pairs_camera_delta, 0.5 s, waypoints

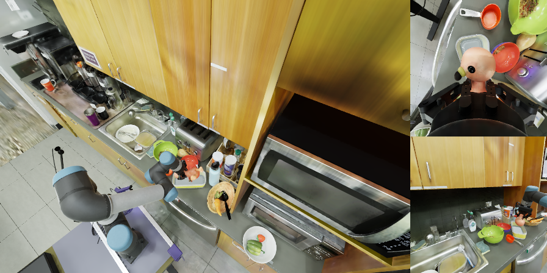R -130 245 1284, 27 46 85, 12 -89 44, 30. Camera 1316, 0 -63 -78

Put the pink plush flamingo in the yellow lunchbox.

position x=-8 y=-6 z=+8 rotation rx=-0.8 ry=-1.3 rz=-3.3 grip=-30
